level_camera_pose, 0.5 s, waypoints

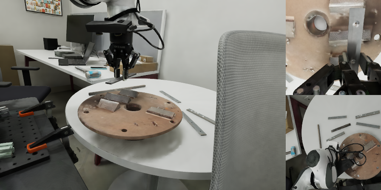R -65 137 552, 3 100 -1, -92 3 39, 22. Camera 298, 3 34 94, 100 -9 0
R484534388503600499408503539022

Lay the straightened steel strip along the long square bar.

R484537441511599489422515561000
